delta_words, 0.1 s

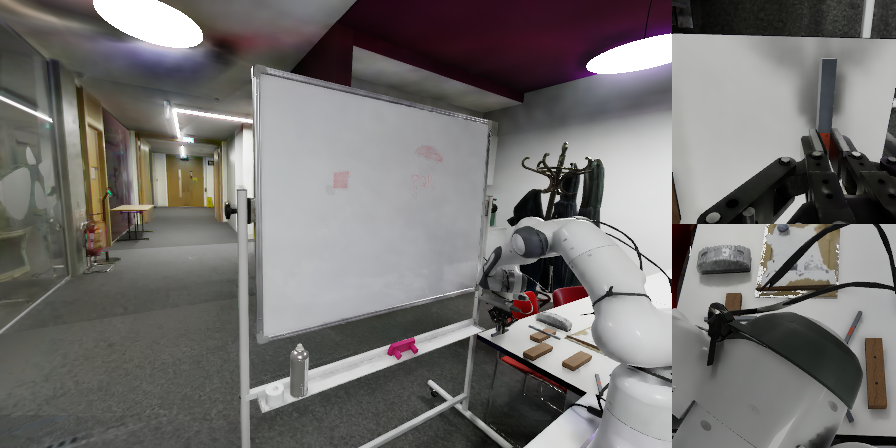R 798 636 1188, 0 100 -1, -48 1 88, 11. Camera 665, 1 13 99, 100 -4 0

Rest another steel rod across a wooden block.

R right 13 up 35 near 27 tipaway 1 ccw 17 close 11
